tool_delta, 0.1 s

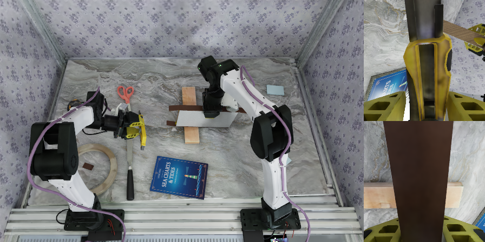R 100 845 520, -12 99 1, 4 1 -100, 22. L -156 851 454, 91 41 6, 36 -86 35, 35. Camera 971, 0 87 49, 100 0 0

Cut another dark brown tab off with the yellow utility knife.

R500500505498501499478 L478521525480485508465
